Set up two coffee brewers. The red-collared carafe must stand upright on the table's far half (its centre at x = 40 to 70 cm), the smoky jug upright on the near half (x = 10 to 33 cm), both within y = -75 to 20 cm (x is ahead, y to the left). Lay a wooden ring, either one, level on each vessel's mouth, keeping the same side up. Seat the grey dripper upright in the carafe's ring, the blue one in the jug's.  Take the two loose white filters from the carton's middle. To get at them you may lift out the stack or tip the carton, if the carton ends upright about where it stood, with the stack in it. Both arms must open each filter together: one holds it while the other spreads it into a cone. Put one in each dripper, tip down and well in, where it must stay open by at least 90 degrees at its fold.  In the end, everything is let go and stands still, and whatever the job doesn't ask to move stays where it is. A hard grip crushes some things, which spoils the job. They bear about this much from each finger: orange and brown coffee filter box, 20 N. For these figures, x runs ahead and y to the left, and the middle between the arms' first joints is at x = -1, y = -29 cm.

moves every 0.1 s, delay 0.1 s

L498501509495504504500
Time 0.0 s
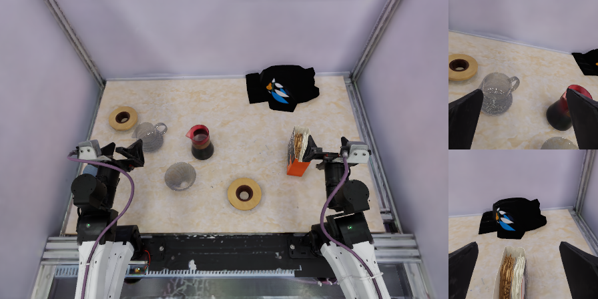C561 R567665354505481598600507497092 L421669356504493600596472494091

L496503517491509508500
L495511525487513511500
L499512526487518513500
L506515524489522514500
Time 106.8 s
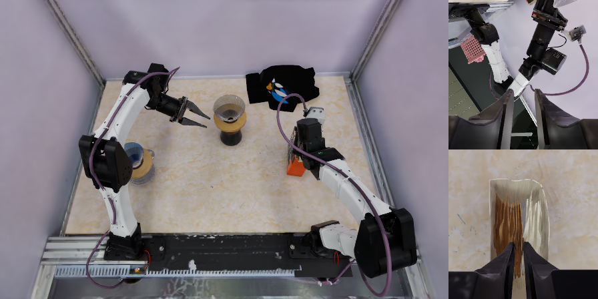C561 R560707373514564576598500482011 L481673373585551485541455579022

R501502498
R501502499
hold
hold
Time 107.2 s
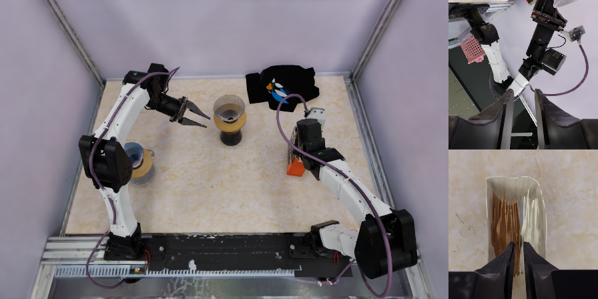C561 R561708373515564575598500480011 L481673373585551485541455579022

hold
R502501500
R504501500
R504501501
R502501501
R502501503
R502501506
R502501508
R501501510
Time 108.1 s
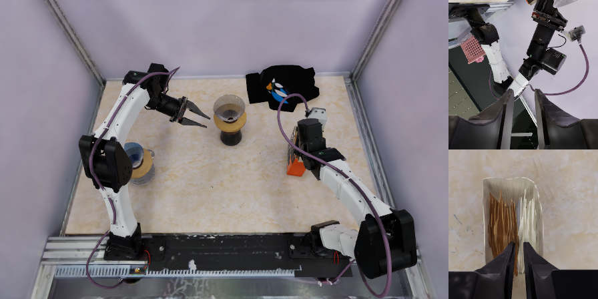C561 R562708373516564575598499479011 L481673373585551485541455579022

R499500510
R498497509
R498497508502497500500
R498497508502497500500
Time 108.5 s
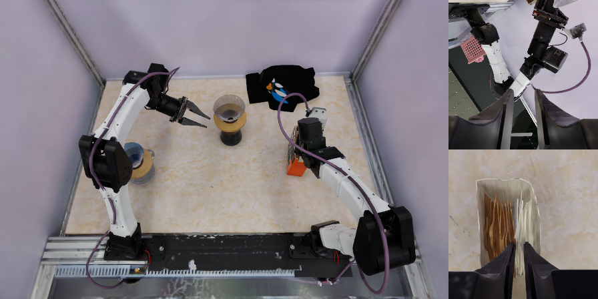C561 R562709373517565574598499479011 L481673373585551485541455579022

R498497508502497500500
R498497508502497501500
R497497507
R497498505
R497498503
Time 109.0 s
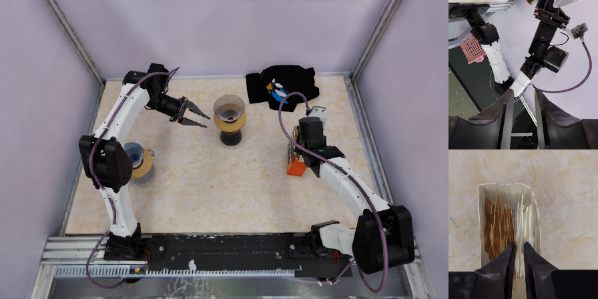C561 R562708375516564575598499480011 L481673373585551485541455579022

R498499501
hold
hold
hold
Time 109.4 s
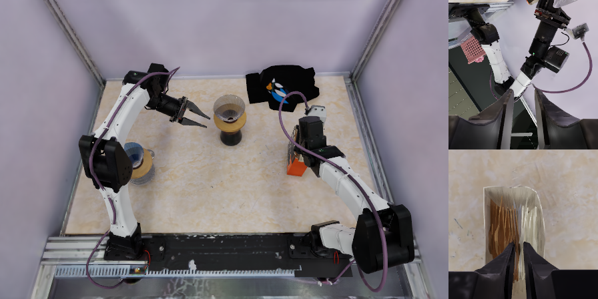C561 R562708375514564576598500481011 L481673373585551485541455579022

R501500500500501500488
R501500500500501500488
R501500500500501500494
hold
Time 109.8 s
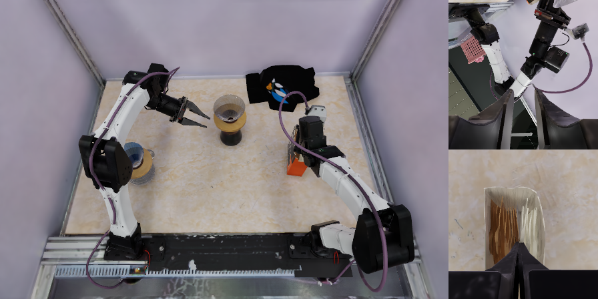C561 R562708375514564576598500481000 L481673373585551485541455579022

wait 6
R499497495
R498494492
R498497492
R499500492
R499500493
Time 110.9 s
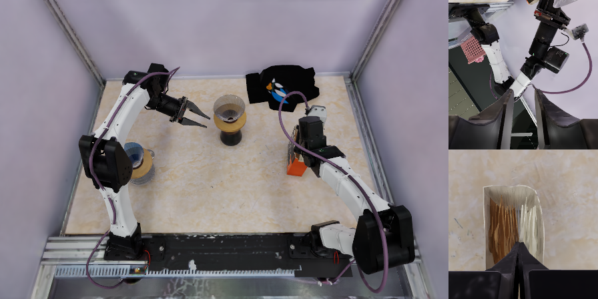C561 R562708375515564575598500481000 L481673373585551485541455579022

R499501493
R499501493
R499501493
R500501494
R500502494
R500502494
R500504494
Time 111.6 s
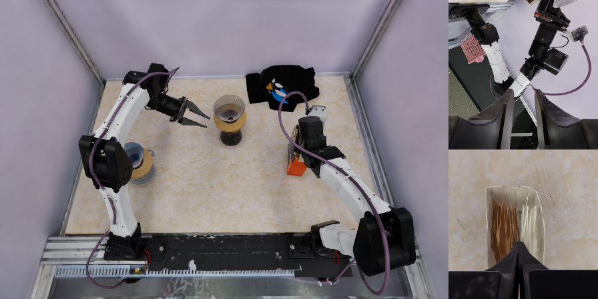C561 R561706375515563576598501481000 L481673373585551485541455579022

R501506495
R501507495
R501507496
R501505497
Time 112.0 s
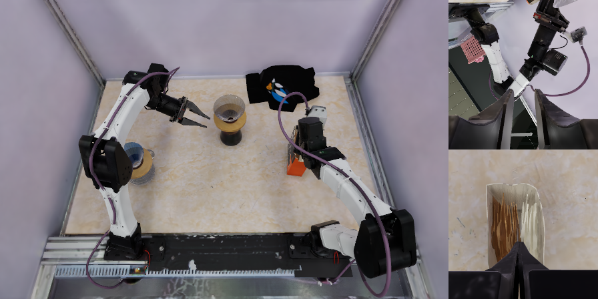C561 R561707374515563576598500480000 L481673373585551485541455579022

R500502499
hold
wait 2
R500500501500500500514
R500500501500500500508
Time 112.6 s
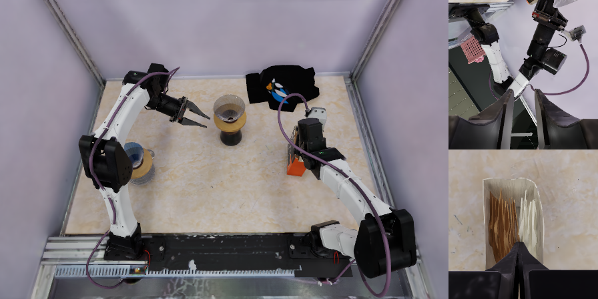C561 R561708373515564575598500480000 L481673373585551485541455579022

R500500501500500500507
hold
hold
hold
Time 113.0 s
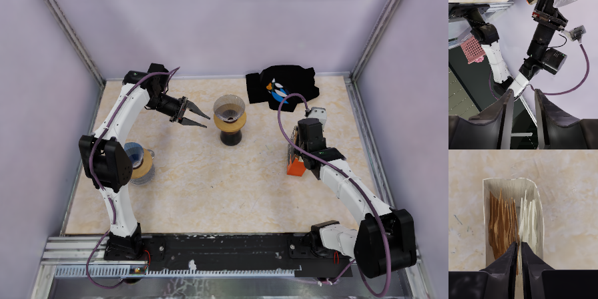C561 R561708373515564575598500480007 L481673373585551485541455579022

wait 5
R499500499
R499500496
R499500494
R498500491
R499500489
R499500487
R500501488
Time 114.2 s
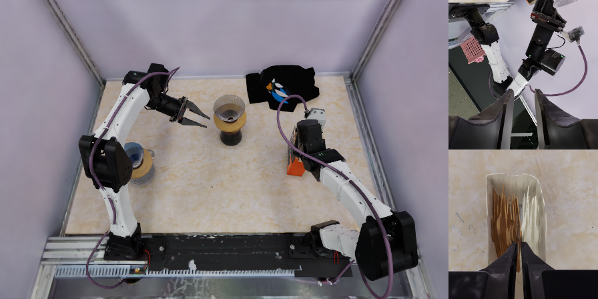C561 R560707372515564576598500481007 L481673373585551485541455579022

R500502488
R501502491
R501502494
R502501498
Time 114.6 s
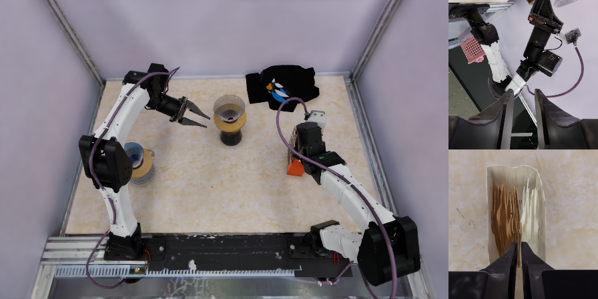C561 R560707370515564576598500481007 L481673373585551485541455579022

R502501501
R502501501
R502501501
hold
hold
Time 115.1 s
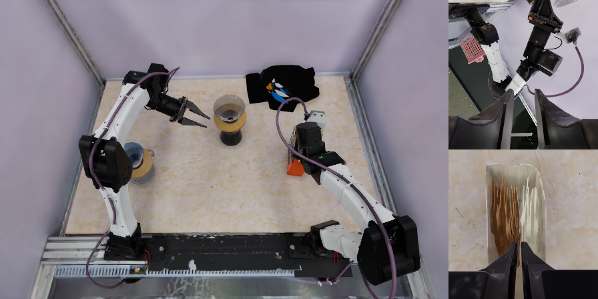C561 R560708370515564575598500481007 L481673373585551485541455579022

hold
R502500502
R502500503
R502500505
R501499506
R499497506
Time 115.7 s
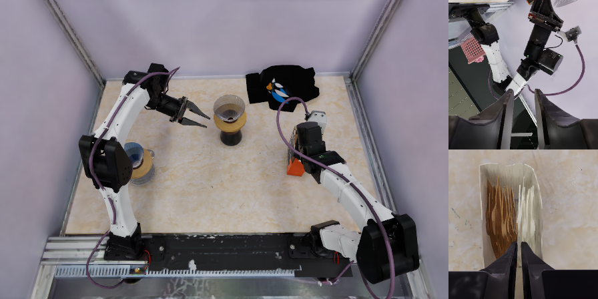C561 R561709370516565574598499479007 L481673373585551485541455579022

R498495506
R497494506502498500500
R497493506503498500500
R497493506503498501500
R497492506503498501500
R497493506503498501500
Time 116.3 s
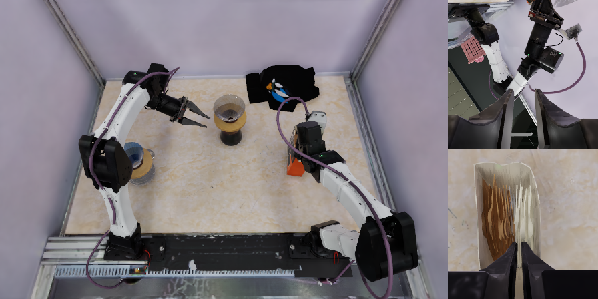C561 R562710370517566574598498479007 L481673373585551485541455579022

R497493505502498501500
R498494504
R498495503
R499497502
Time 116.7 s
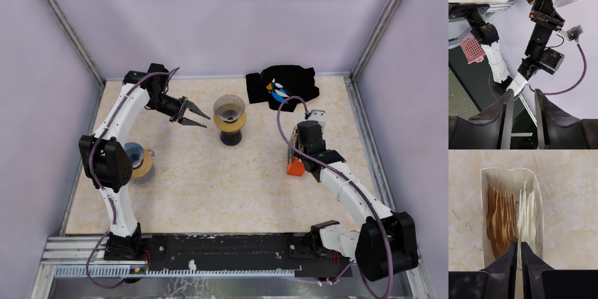C561 R561708371515564575598499480007 L481673373585551485541455579022

hold
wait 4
R501501501
R501501503
R502501504
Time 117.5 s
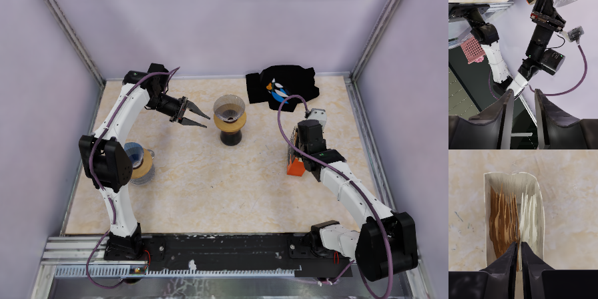C561 R561708372515564575598500481007 L481673373585551485541455579022

R501501506
R501500506
R500500507
R500500505
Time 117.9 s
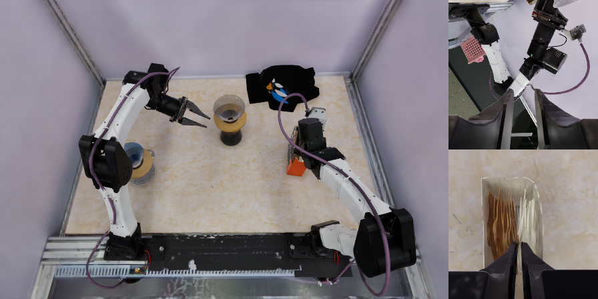C561 R562708373515565575598500480007 L481673373585551485541455579022

R500500503
hold
hold
hold
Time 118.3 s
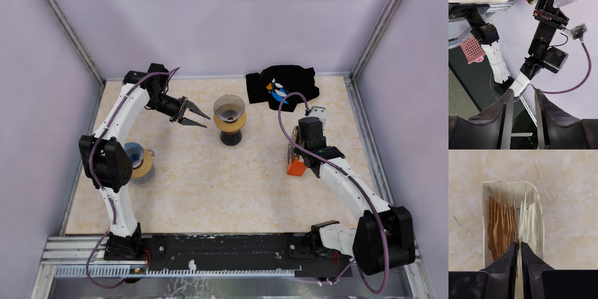C561 R562708374515565575598500481007 L481673373585551485541455579022

R500500501501500500494
R500500501500500500494
hold
hold
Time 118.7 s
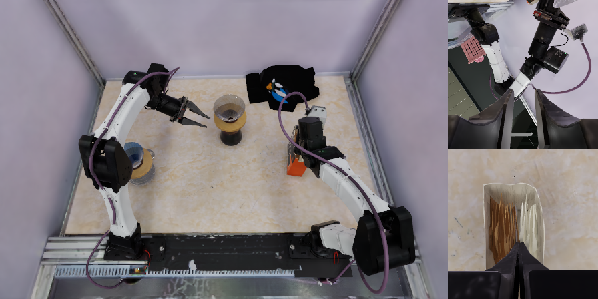C561 R561708374515564575598500481000 L481673373585551485541455579022

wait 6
R500499499
R500497499
R500491498
R500485497
R500479495
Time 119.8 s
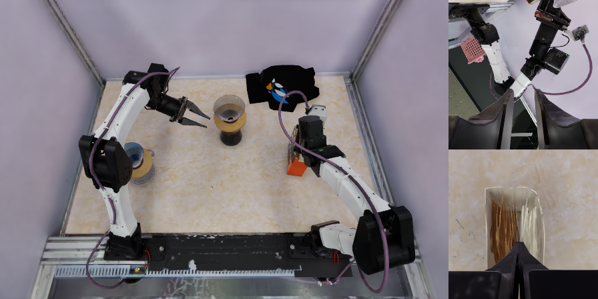C561 R561706375515564576598500481000 L481673373585551485541455579022

R499475492
R500482491
R501491490
R501500490
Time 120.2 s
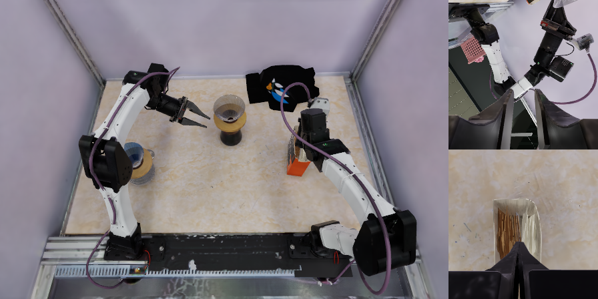C561 R561699376515563576598501481000 L481673373585551485541455579022

R501503490
R500502492
R500501493
R500500495
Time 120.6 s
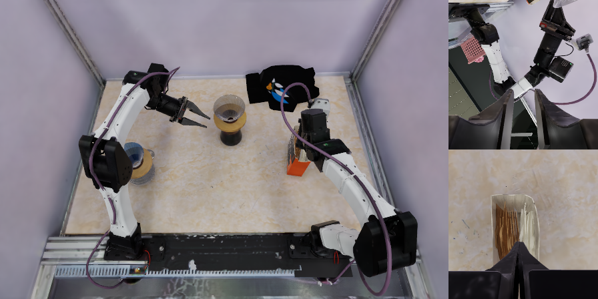C561 R562699375515564575598500481000 L481673373585551485541455579022

R500500496
R500501498
R500502499
hold
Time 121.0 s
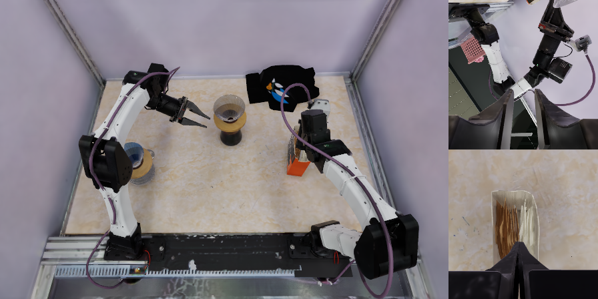C561 R561699374515564575598500481000 L481673373585551485541455579022

R501501500
R502501500
R501501500
hold
hold
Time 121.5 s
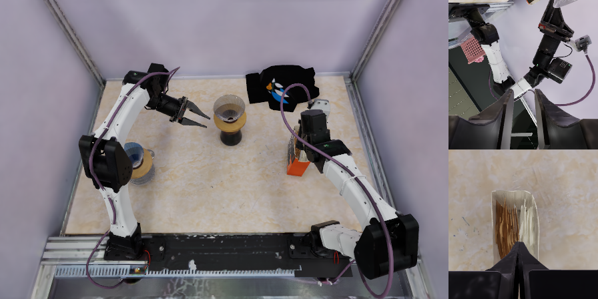C561 R561699374515564575598500481000 L481673373585551485541455579022

hold
hold
R500487500
R500472500
R500471500
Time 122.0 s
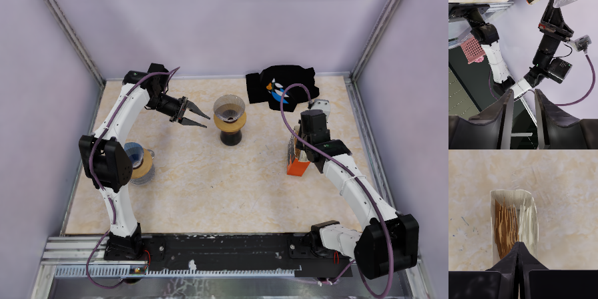C561 R562698373516565574598499480000 L481673373585551485541455579022

R500461502
R500462499
R500470497
R500466499
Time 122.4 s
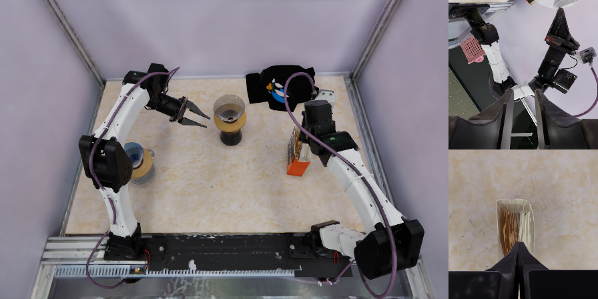C561 R562686374515563576598500480000 L481673373585551485541455579022

R500469497497500499500
R500476497497500499500
R500470498
R501469497497500499500
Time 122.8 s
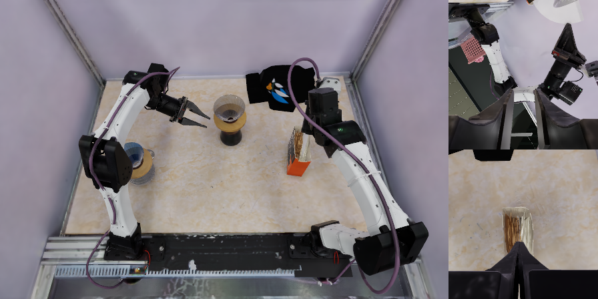C561 R561676374515562577598501480000 L481673373585551485541455579022

R495467497496497497500
R489469497496494496500
R477485492494488491500
R469498490491483487500
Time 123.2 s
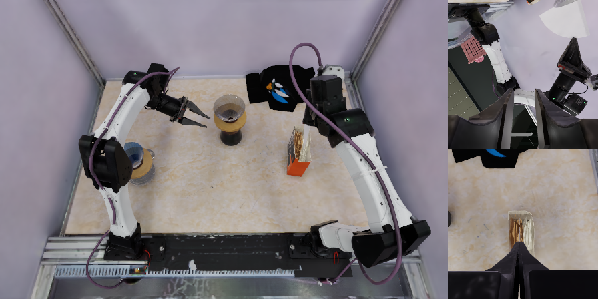C561 R559665375514562577599500483000 L481673373585551485541455579022

R464504490490479484500
R464503491491478483500
R466501492493478482500
R466500492494478482500
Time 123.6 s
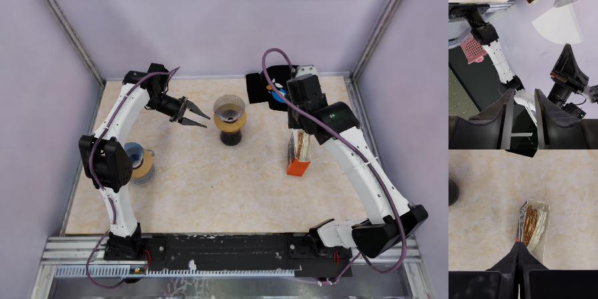C561 R546665371505567574599488504000 L481673373585551485541455579022

R466501493494478482500
R466502494493478482500
R466504494493477482500
R466505493493477482500
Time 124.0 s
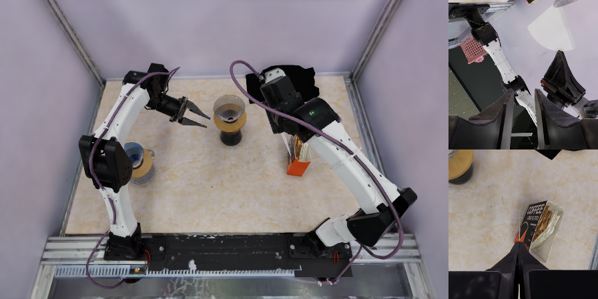C561 R533666369499571571593475527000 L481673373585551485541455579022

R466507492494477482500
R465508492494477482500
R465509493494476482500
R465510494494476482500
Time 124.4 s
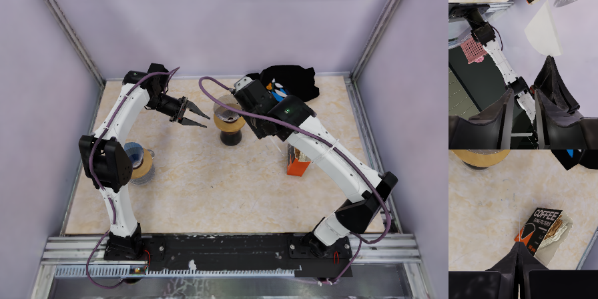C561 R520668366494575565580465549000 L481673373585551485541455579022

R465511494494476482500 L503502499
R465511493494476483500 L507504498
R476508494495482487500 L507504499
R480508494495484488500 L511508498
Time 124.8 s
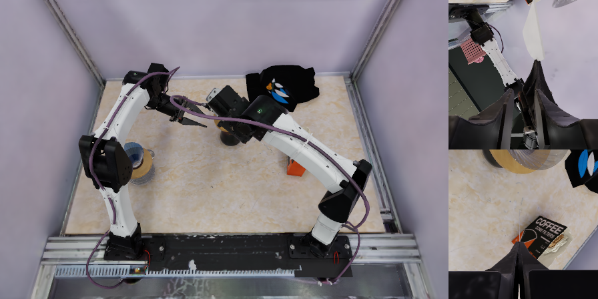C561 R508672364491580560562457566000 L481673373585551486541454579022

R483507495495485489500 L514510495
R481506495495485490500 L516512493
R481507494495486491500 L515509494
R489507495495490493500 L513506495
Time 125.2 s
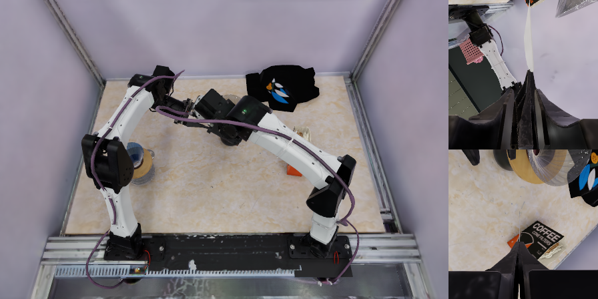C561 R502673364492582557550454573000 L484676373585551484541456580022

R495504496496493495500 L512505496
R499502497496495497500 L511505496
R499501497497496498500 L511506496
R498502497497496499500 L510506496
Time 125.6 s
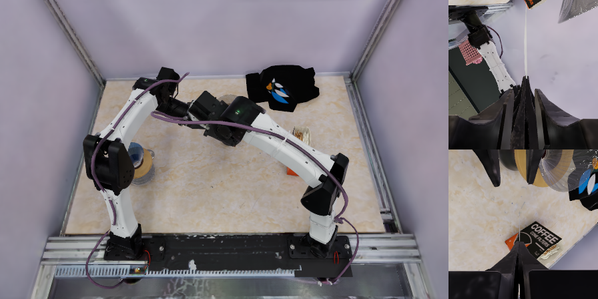C561 R501674363492583556545453576000 L487677372585551484541455579022

R498503497497496499500 L510506496
R498503498497497499500 L508505496
R498502499498498499500 L505503496
R499502500 L503502496
